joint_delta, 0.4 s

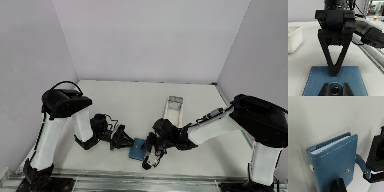R joints 64 110 50 14 -8 -99, 179 17 28, 18 68 -71, 17 69 70, 0. L joints -35 127 30 79 65 17, 191 78 47, -21 -97 -14, -98 21 -1, 20. Camera -183 19 664, 76 0 -65, 2 -100 2

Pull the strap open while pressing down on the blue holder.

R500502507478500500500 L546344506094491727498
